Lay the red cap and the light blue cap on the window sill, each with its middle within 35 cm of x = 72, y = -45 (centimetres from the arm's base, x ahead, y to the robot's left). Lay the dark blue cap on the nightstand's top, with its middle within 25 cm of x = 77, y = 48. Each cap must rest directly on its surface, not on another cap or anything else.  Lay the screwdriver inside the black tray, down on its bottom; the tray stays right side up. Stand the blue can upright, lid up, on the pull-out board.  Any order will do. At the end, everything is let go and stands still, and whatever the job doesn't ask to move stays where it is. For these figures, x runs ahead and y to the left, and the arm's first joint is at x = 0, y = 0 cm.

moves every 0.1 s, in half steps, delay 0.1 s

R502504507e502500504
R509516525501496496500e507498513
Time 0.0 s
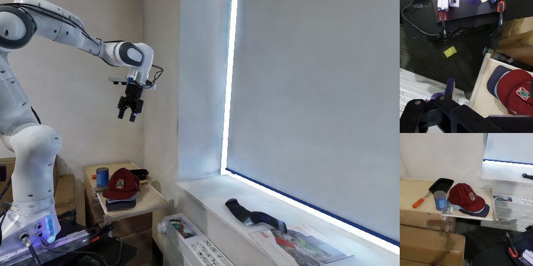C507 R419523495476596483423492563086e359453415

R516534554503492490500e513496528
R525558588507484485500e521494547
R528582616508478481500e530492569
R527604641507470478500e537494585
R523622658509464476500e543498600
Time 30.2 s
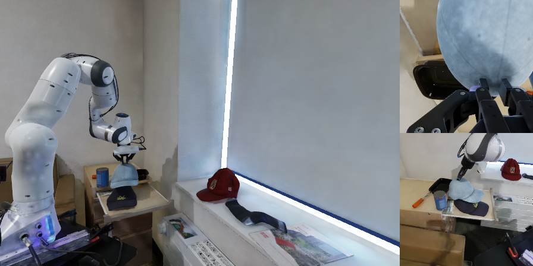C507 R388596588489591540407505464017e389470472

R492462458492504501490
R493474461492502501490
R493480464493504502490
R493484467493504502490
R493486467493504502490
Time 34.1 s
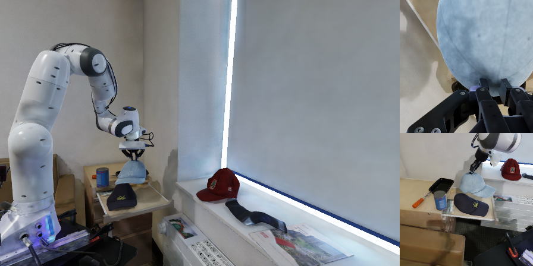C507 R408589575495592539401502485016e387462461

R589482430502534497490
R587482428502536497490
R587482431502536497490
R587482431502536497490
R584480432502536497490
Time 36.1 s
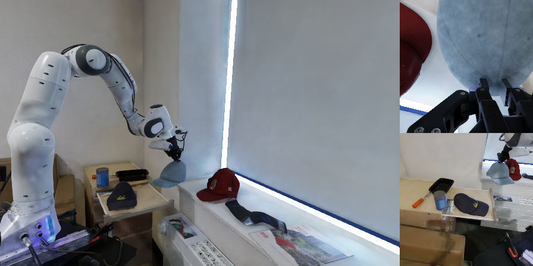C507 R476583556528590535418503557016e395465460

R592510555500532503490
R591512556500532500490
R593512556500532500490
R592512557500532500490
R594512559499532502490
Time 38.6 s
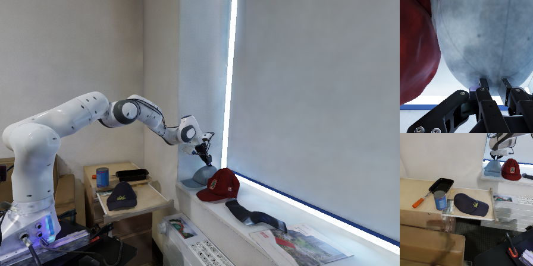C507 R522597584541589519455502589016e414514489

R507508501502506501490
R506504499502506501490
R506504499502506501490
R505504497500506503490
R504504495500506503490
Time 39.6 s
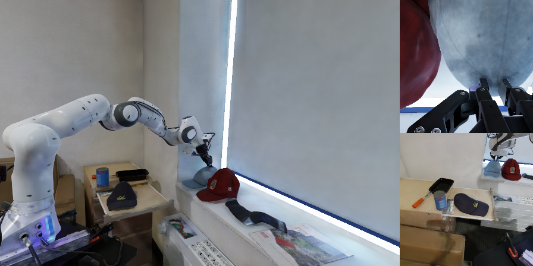C507 R523598585541589518458501591016e415516489

R498504499
R498504499
R498502499500500500534
R498502499500500500534
R498502499500500500533
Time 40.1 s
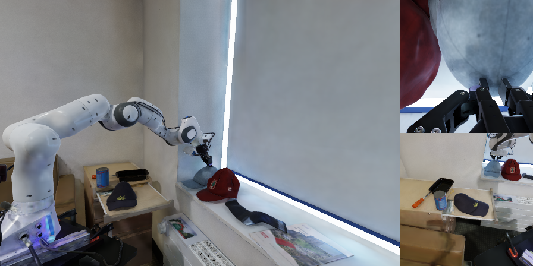C507 R523598584541589518458501591021e415517489

R498498499500500500525
R496476499500500500522
R494456498500500500514
R482430491500498500515
R466410481499496502509
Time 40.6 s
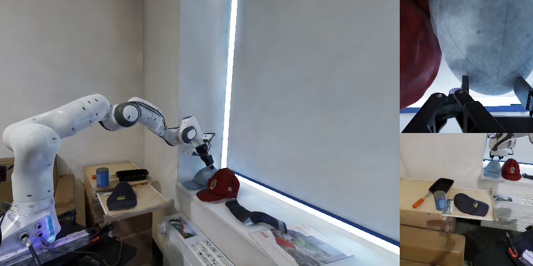C507 R524597585542589518458501591056e414515489

R440422463495490503507
R417442444491486505500
R396466431488480506500
R389480425489478504500
R384488421489476504500
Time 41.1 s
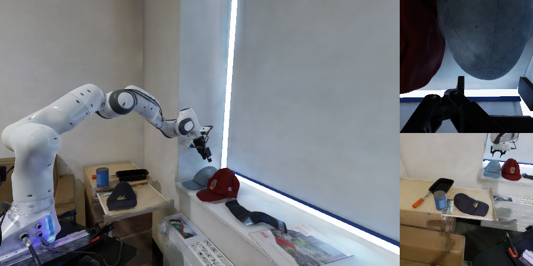C507 R517587581540590519455501590064e410502487

R381488419490474503500
R381486419492472504500
R378484419492472504500
R375482422493472502500
R376480425493472502500
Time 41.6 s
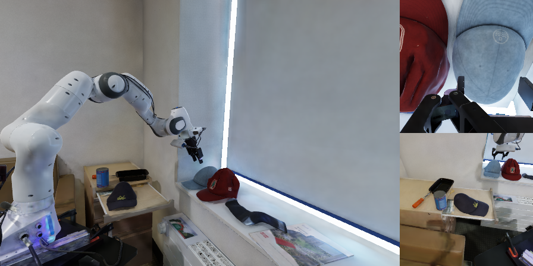C507 R503587570535592517447504585064e403485481

R372480432493470502500
R373480435493470502500
R374480444494470501500
R373482448496470502500
R372484455496470502500
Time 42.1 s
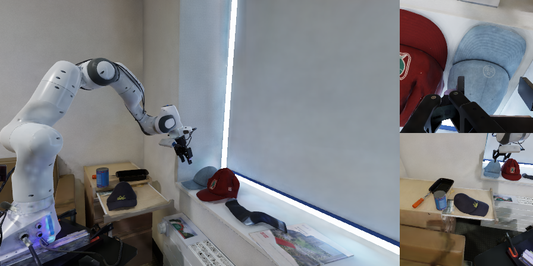C507 R486586561529594517437506578064e395473473

R373484461496468502500
R374484469496468499521
R376484476496468499521
R377486485496470499519
R378488490496470499510
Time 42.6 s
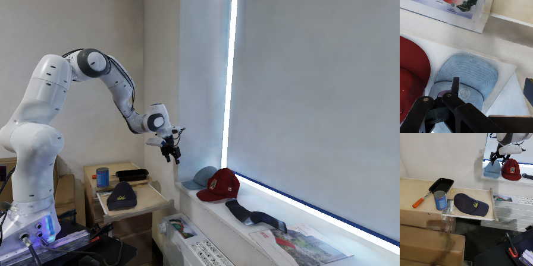C507 R466586558524596516428507569080e389466467

R381490496496470499500
R383490500496470499500
R387490505496472499500
R389490509494472501500
R392492511494472501500
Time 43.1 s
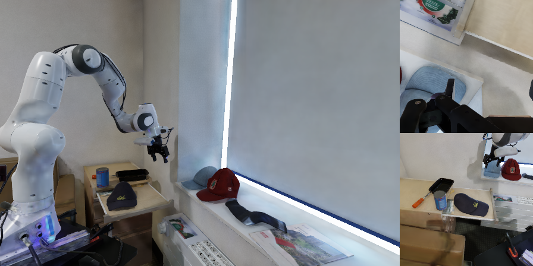C507 R447587561520597516419507559086e384463465

R393492513492472501500
R395492511492472501500
R396492512492472501500
R398492514493474499500
R399492515493474499500
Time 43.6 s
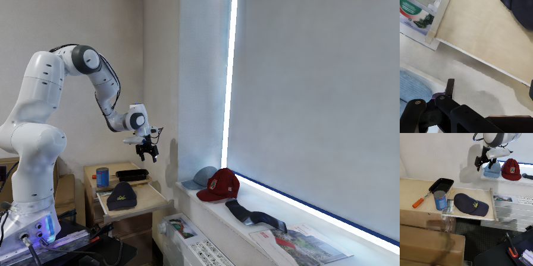C507 R429589567515598515413506549086e380463466

R401492516493474499500
R403490520493474499500
R406490523493474499500
R406492525493474499500
R406494528493474499500
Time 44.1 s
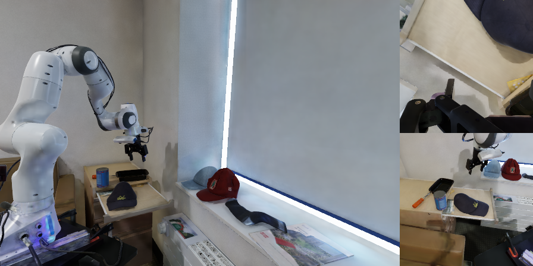C507 R411590572511599513408505538086e377463467

R407498531493474499500
R408502532492474501500
R409506535492472501500
R410506536492472501500
R409506538493474499500
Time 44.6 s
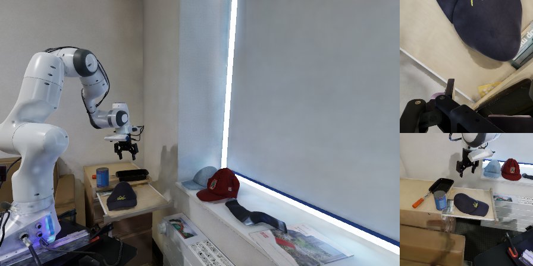C507 R394590577508599510404505527086e374464470

R409506538494474501500
R408506539494474501500
R409506538493474502500
R409506538492474501500
R408506539493474502500
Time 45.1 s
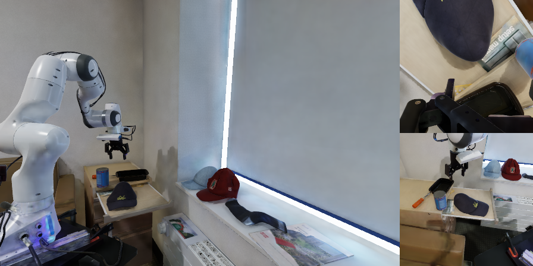C507 R377592583504600507401503517086e371467475

R407506541493474502500
R409514538493472502500
R417520534494474501500
R438518527494478501500
R453524521496480499500
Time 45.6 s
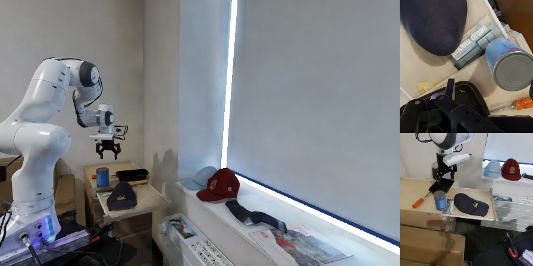C507 R361594589501600503400501506086e368472481

R464526517497480500500
R469524514497480500500
R471522511498482499500
R477514510498484499500
R479510507500486497500
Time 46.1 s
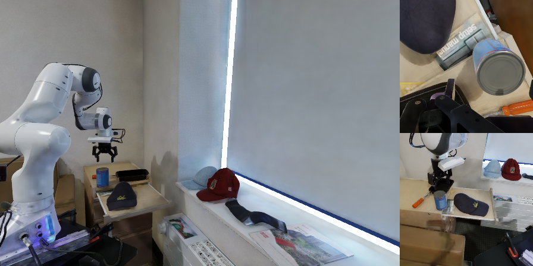C507 R355600591499600501400499500086e367476486

R482508506500486497500
R483510505500486497500
R485510503500486497500
R485510503500486497500
R488510503500486497500
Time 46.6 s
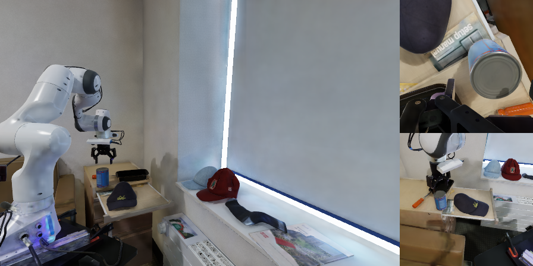C507 R352602592499600500400499497086e367478488

R489504504500488497500
R492500504500488497500
R492496504502490497500
R493494502502490497500
R493494502502490497500
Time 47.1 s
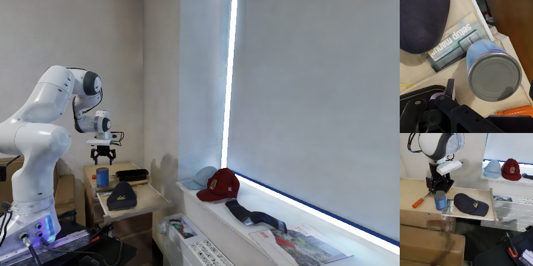C507 R352604592498600499400498496086e367480489

R493494502502490497500
R493494502501492498500
R497496500501494498500
hold
hold
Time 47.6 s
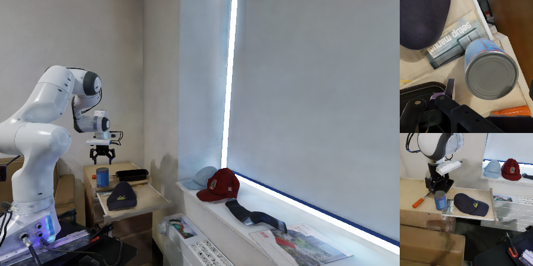C507 R351604592500600500400500492086e367480489

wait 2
R499510502
R496520505503500500500
R494534508
R490544513
R489554514504500501500
R489560517506500502500
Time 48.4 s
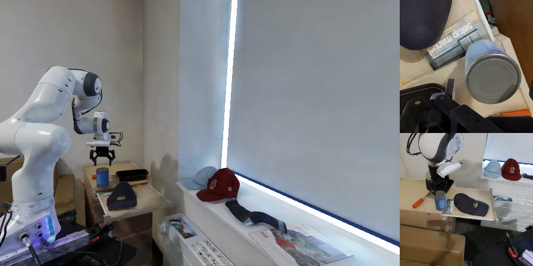C507 R351606592500600499400500491086e367481490

R492560519507502501500
R494560521507502501500
R497554520506502499500
R498548522506504499500
R500538520506504499500
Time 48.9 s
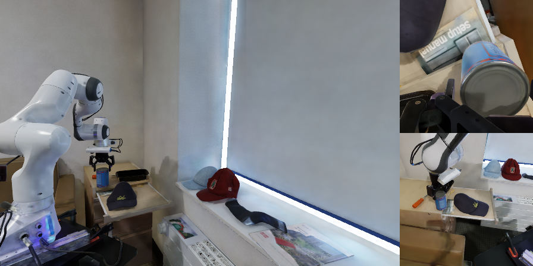C507 R349616593499600501401499489086e367485493

R500530520506504499500
R499520517504504498500
R499514514504504498500
R500508510504504498460
R501506506502504497460
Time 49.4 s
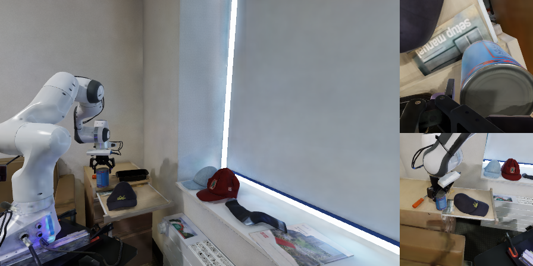C507 R349619593499600501401499489085e367488495

R500504503501504498460
R501502498500504497460
R501500496500504497460
R501498493497504498460
R502498491
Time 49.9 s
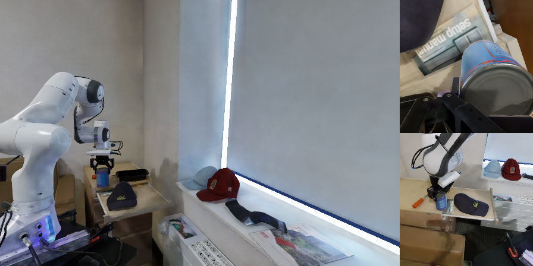C507 R349619593499600501401499489076e367487495

R501496488497504498490
R503484490497504498490
R502472491497504498490
R502458491497504498490
R501444496
R500440497
R498440499
R497450498
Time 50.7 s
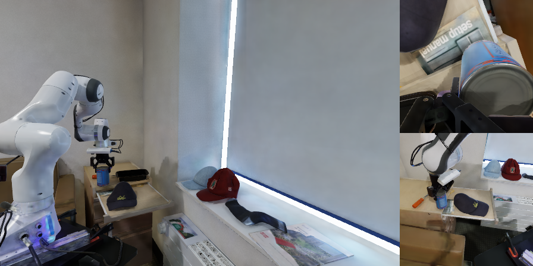C507 R350616593500600500401500489076e367486494

R495458496
R494468495
R494472495
R494474495
R494474495
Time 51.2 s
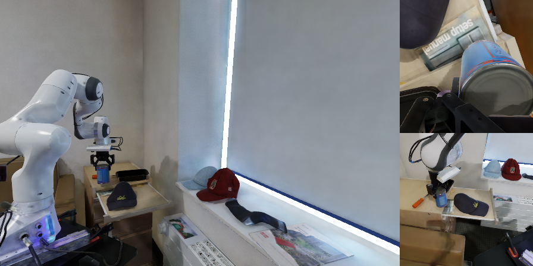C507 R350613593500600500401500489076e367484493

R494474495
R494474495
R495476496
R495482496
R498492496
R498500496
R501506496
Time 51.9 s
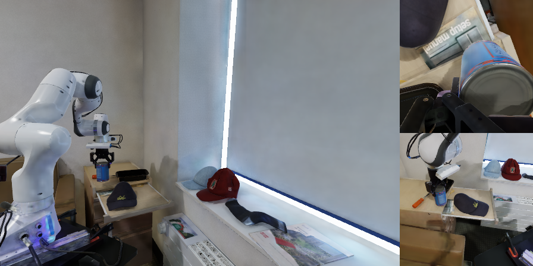C507 R349609593500600500400500490076e367483491

R501508496
R502506497
R501504498
hold
hold
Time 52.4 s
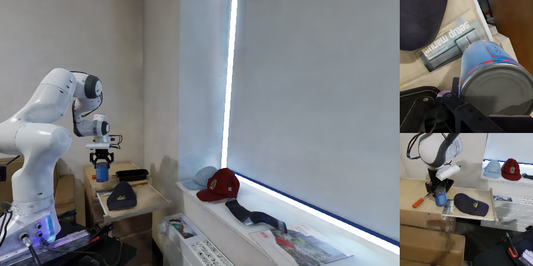C507 R349610592500600499400500491076e367483491

R502500504
R502500504
R515492494501504498490
R528484484501506498490
R549474470500510500490
R565464460502512501490
R579460461502514501490
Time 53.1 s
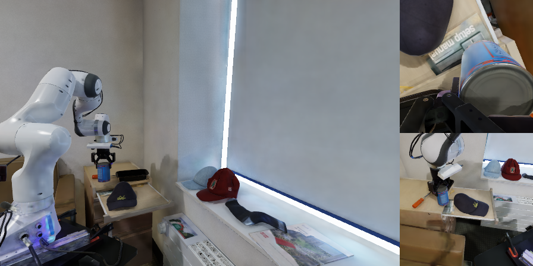C507 R353609591501600499400501494076e367481490

R590460464503516502490
R593468476503516502490
R592476486503514502490
R591486501503512502490
R589494509503510502490
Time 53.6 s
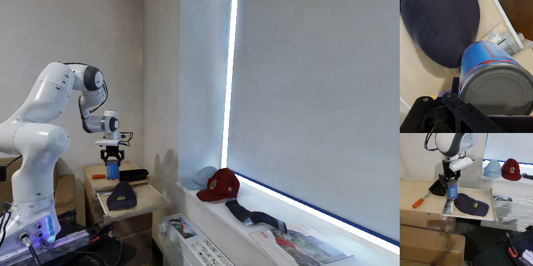C507 R371603586501600499400501507076e372475484

R589498517503510502490
R590498525503508502490
R590498535503508502490
R590500541502508504490
R592506542502508504490
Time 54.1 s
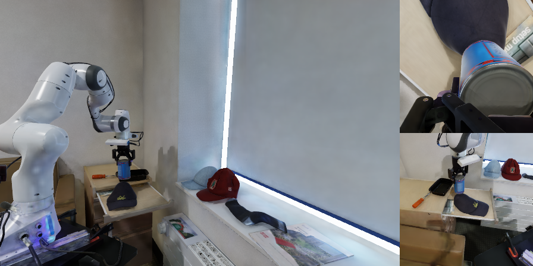C507 R388601587502600500402502518076e377476484

R592510542499508504490
R593512540498508503490
R593512540496508505490
R592516542498506506490
R590520541499506504490
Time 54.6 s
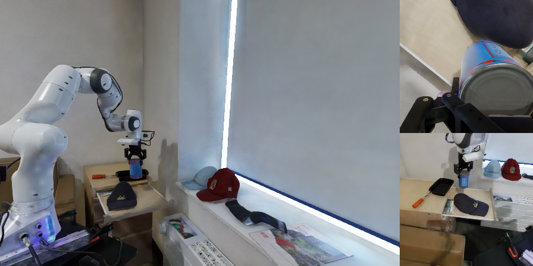C507 R406601590502600501404502527076e382479486

R576536537499504504490
R559548531498502503490
R535562527
R518570522496496505490
R510572520498496506490
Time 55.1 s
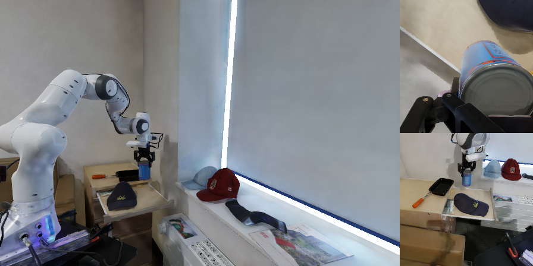C507 R417606593502600500406502533076e387486490

R507572521499494504490
R508570522502494504490
R509570525503494502490
R509554525504494501490
R510552523504494501490
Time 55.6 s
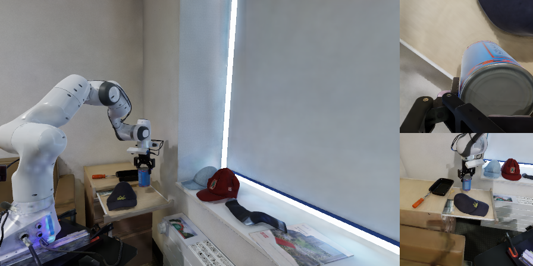C507 R417616593500600498406501533076e388492493

R510548523504494501490
R511546521504494501490
R511540521504494501490
R511536521503494500490
R511534521503494500490
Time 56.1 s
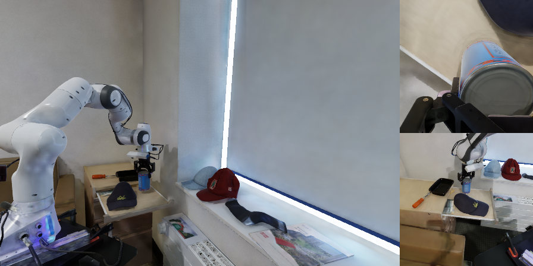C507 R417622593500600499406500533076e389495495

R511534521503494500490
R510534520503494500490
R511534519503494500490
R511534519503494500490
R511528519503494500490
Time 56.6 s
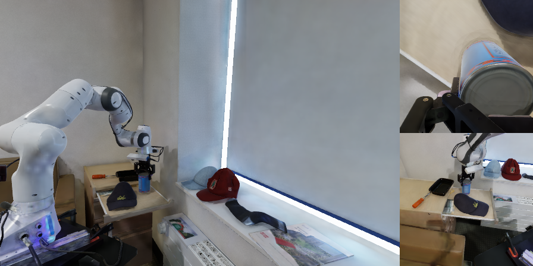C507 R417625593500600499406500533076e389497496

R511524519503494500490
R510518520503494500490
R508516519503494500490
R509516517503494500490
R508516516503494500490
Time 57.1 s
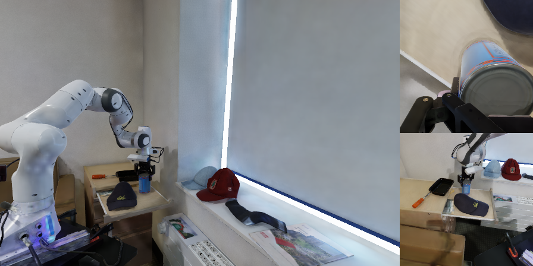C507 R418627594500600499406500533076e389498497

R507514511
R505508507
R502508501
R501508498
R500508497
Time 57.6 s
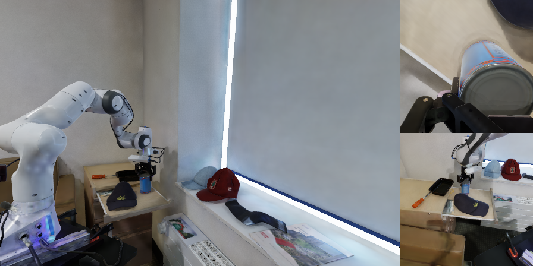C507 R418628596500600500405500531076e390500497

R500508497
R500508497500500500514
R500506497500500500510
R500506497500500500510
R501506496499500502506
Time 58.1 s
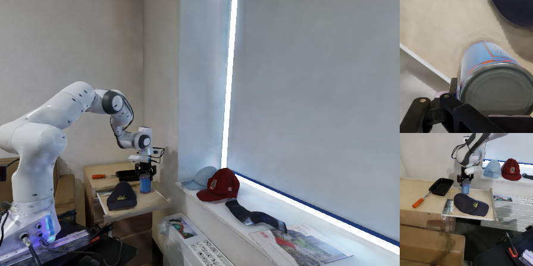C507 R418628596500600500405500531083e390500497

R500482497
R498458499
R494424501
R491398495
R469390494497502500500
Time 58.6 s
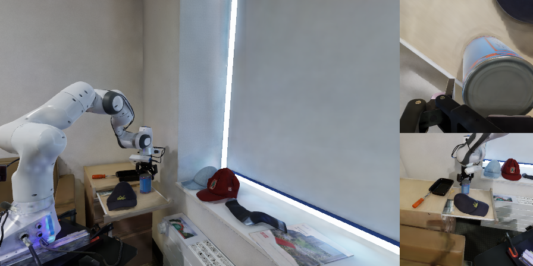C507 R420626598500600502405500531085e390500497

R449392490496504502500
R421420491494508501500
R402448489494512501500
R391470490493514499500
R388478490494516498500
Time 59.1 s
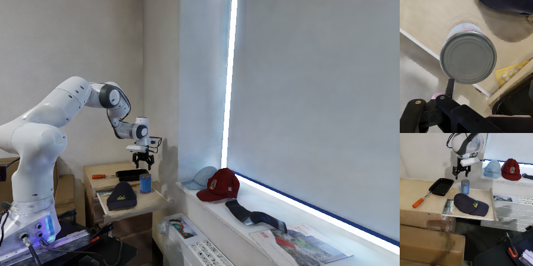C507 R411612603500600505405498532085e386494495

R392480491496518499500
R401478493497520498500
R405478494498522496500
R408478497501524496500
R410480501502526494495
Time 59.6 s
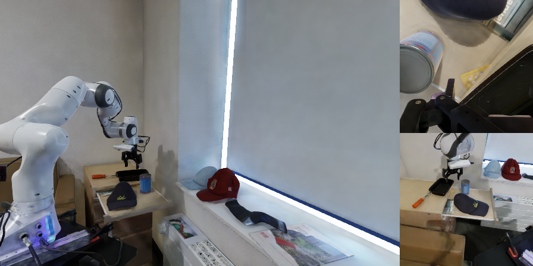C507 R391612607499600505408497539085e378493497

R412482502503528492495
R413486503506532492491
R414488506507534491500
R413492507507536491492
R413496507509536492500
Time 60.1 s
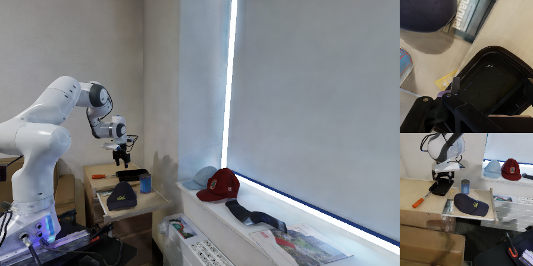C507 R373611612502600509415497552076e369493498

R414498512509538492492
R416502513509538492495
R418504517509538492492
R417504524511538493500
R415502530512540491492
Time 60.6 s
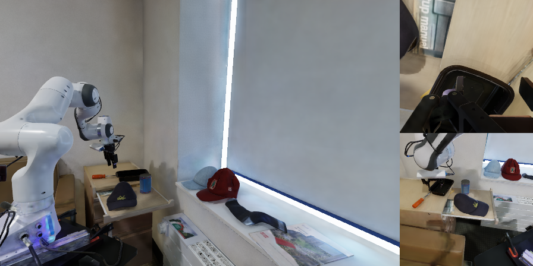C507 R355612614508599514427496568065e358495499

R416502533512540491495
R414502534512538491492
R413504533512538491500
R417506531509538492492
R425508527509536492495
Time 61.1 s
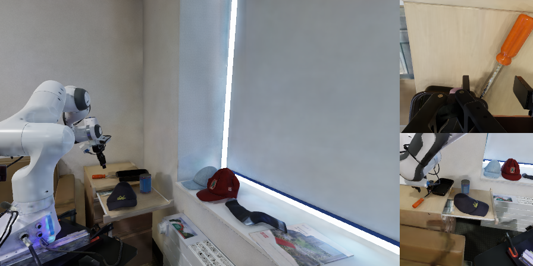C507 R338614620513597519442492581054e348501500

R447506522506530492500
R464514520503524492500
R478520515501520493500
R484522513501518493500
R487522510499516494500
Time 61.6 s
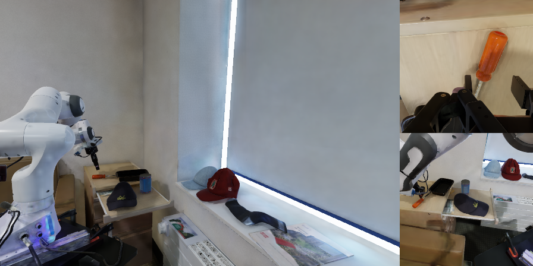C507 R328618623517596522452489587050e341510502

R489512507499514494500
R492508504499512494500
R496504502499510494500
R497504498498510496500
R498506496498508496500
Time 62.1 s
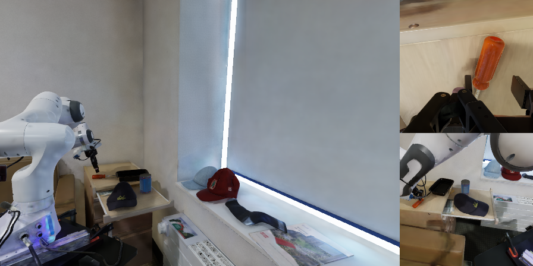C507 R327623625518596522455488588050e340516503

R498506496498508496500
R498504496498508496500
R498498496498508496500
R498494496498508496500
R498490496498508496500
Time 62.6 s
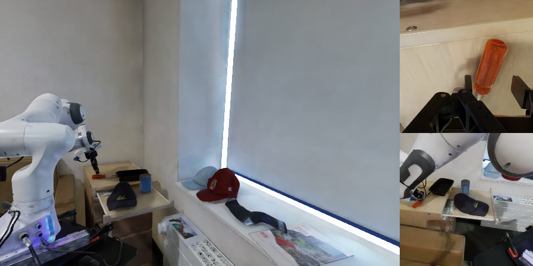C507 R327626626519596522455489589050e340518504

R497488495498508496500
R498488493498508496500
R498488493498508496500
R498490493497506498500
R497492495
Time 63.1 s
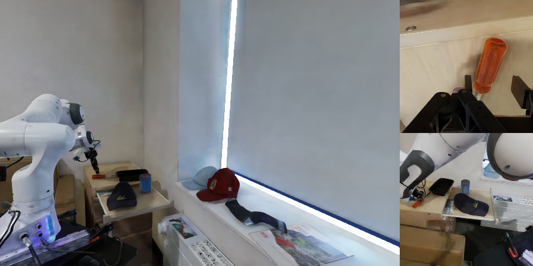C507 R327625626520596521457489590050e339519503

R498496496
hold
hold
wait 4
R497512500502506501500
R498524503502510501500
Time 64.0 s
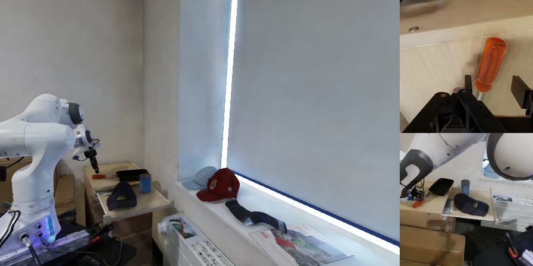C507 R327624625521596520458490590050e339519503

R498534506502512501500
R500540510500510500500
R502540514500506500500
R503540515
R505538519
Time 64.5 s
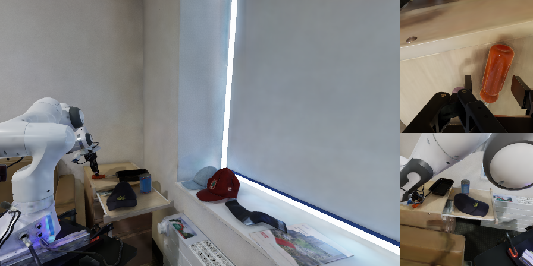C507 R327630625522596518463491593050e339525504

R508534519
R506526518
R506520515
R503510512
R501504511
